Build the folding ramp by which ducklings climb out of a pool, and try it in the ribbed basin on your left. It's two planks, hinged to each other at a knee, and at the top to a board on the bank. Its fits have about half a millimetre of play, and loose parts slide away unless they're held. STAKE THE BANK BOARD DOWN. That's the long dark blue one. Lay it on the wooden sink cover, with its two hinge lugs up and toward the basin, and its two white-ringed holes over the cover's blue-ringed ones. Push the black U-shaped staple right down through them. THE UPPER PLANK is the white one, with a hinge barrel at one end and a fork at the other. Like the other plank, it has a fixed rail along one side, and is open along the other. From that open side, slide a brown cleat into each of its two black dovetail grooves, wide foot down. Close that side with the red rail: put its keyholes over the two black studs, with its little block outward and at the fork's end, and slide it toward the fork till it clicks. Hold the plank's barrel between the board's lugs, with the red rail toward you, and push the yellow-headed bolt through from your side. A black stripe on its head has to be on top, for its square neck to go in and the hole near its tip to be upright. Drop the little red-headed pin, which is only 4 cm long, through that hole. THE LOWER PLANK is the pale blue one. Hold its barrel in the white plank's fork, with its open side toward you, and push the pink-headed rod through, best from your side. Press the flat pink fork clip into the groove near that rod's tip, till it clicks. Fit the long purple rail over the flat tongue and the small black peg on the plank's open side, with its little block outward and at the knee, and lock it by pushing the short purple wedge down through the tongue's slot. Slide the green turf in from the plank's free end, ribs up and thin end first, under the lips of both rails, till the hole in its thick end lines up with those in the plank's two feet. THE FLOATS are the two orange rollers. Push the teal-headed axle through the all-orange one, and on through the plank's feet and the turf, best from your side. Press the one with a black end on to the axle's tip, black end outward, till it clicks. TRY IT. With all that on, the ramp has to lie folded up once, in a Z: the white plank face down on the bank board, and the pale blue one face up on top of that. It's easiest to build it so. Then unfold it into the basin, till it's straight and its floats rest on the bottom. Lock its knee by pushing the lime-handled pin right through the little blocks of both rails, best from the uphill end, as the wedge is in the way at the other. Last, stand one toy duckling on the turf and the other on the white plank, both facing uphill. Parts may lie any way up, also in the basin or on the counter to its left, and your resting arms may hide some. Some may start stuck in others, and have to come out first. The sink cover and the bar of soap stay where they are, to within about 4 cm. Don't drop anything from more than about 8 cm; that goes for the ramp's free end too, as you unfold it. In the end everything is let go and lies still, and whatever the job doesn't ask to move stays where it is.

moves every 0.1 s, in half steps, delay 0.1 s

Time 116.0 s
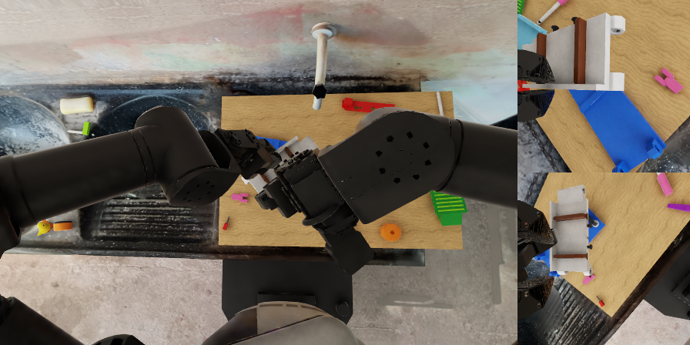C581 R500653265476597509421485441042e592581244 L499682287533593519440505580006e421571241

R504498503
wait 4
R521500511496510499500e513500492
R576502536490530499500e550502472
R639504561484552500500e590506445
R675506561477566505500e611516422
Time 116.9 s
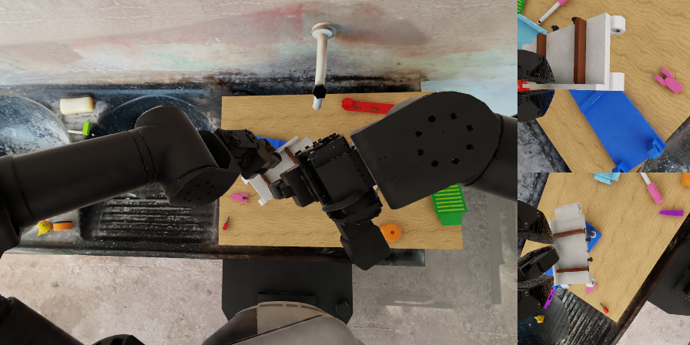C581 R515652271478597507411482459042e601582238 L499682287533593519440505580006e421571241

R676508541474566513500e608526411
R647510517476556515500e587530419
R592508506483536510500e553524447
R534504500493514505500e519510478
R506502499
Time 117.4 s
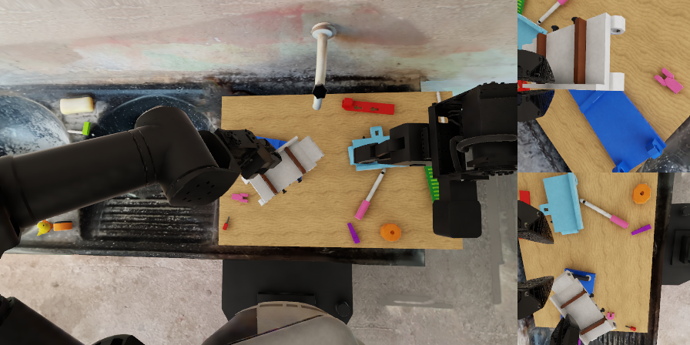C581 R545654277470596500404470501042e620586223 L499682287533593519440505580006e421571241

R500500500
hold
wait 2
R497502506498504502500e497500504
R491506521491516505500e494506511
R486516545484534512500e491514521
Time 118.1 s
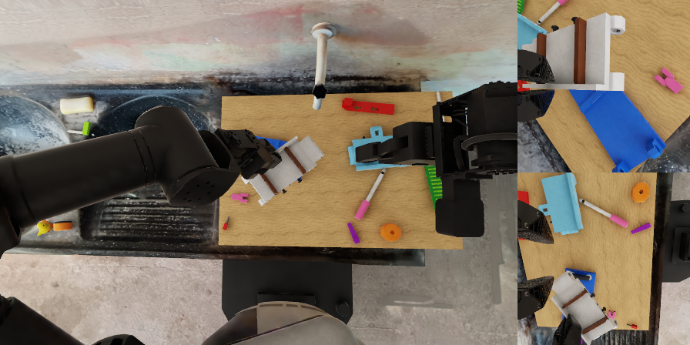C581 R545654278469595500405469504042e620587223 L499682287533593519440505580006e421571241

R485528567476548517500e488522529
R491540586469560518500e483528536
R503558601465572518500e481536538
R520576608463578517500e481544538
R539596606460580515500e479550540
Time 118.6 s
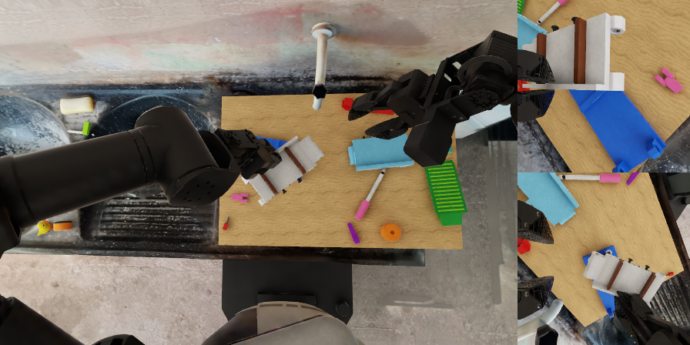C581 R543664302451587499433463564042e616595231 L499682287533593519440505580006e421571241

R556614594459582509500e477556537
R568624578459580505500e477558533
R571622558461572503500e478556529
R571616540464564501500e478552525
R564604521470552500500e482546518
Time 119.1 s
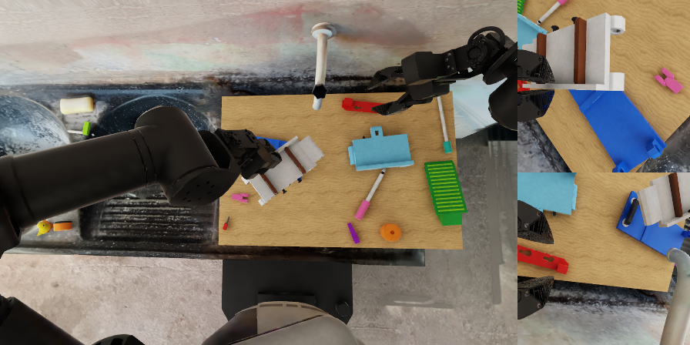C581 R559692321447585504494491599042e611606239 L499682287533593519440505580006e421571241

R552580507478538497500e489536511
R531552498486522496500e493522505
R508520499494508499500e496510503
R500504500
hold
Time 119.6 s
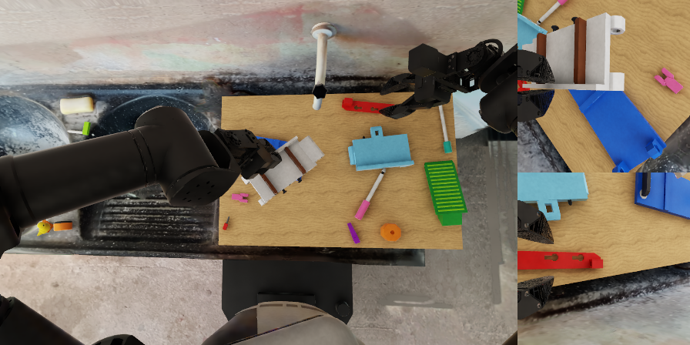C581 R567703322449586504511502599042e609612241 L499682287533593519440505580006e421571241

hold
hold
R492510501
R484520502502502500500
R480524501
R480524497502500498500
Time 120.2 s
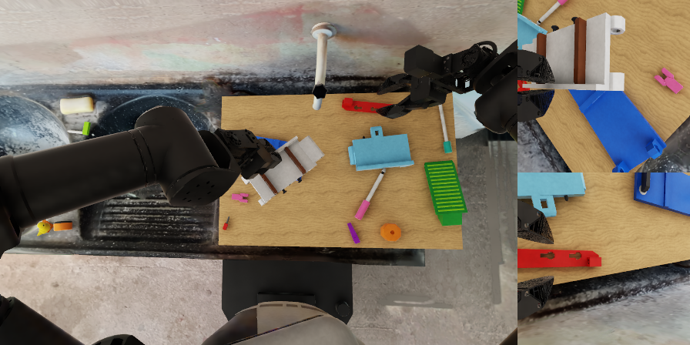C581 R564706322449586506512501599042e608613242 L499682287533593519440505580006e421571241

R482524500
R482526498
R488520498
R490518501
R490518503
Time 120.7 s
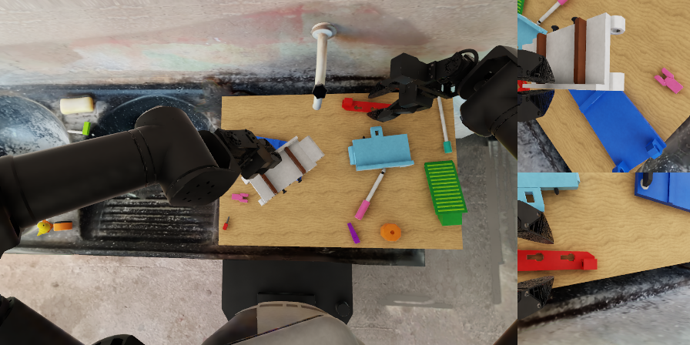C581 R561711323450587506512500599042e606615243 L499682287533593519440505580006e421571241

R492512501
R496504499
R498500502502500500460
R498500500500500500460
R498500500500500500467
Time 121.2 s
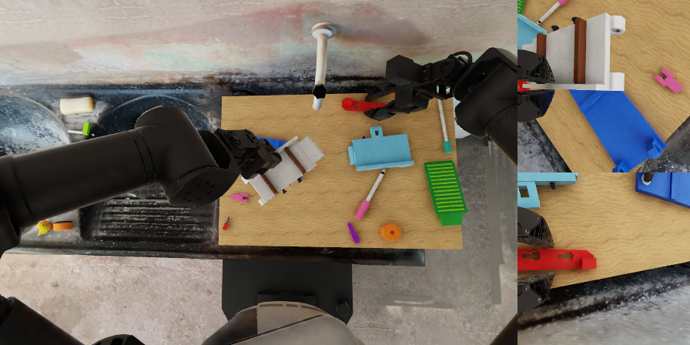C581 R559713323450587506512500599027e605616243 L499682287533593519440505580006e421571241

R500500500500500500473
R500500500500500500473
R500498500500500500473
R500488500
R500478500
R502456500
R502440500
